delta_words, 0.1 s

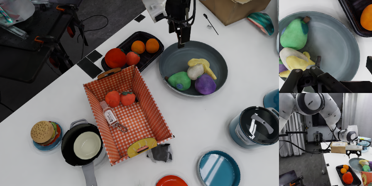R 120 467 456, 12 99 -8, -28 11 96, 80. Camera 577, -2 89 46, 100 2 0

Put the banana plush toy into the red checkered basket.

R right 45 up 2 near 26 tipnear 5 ccw 20 tipleft 1
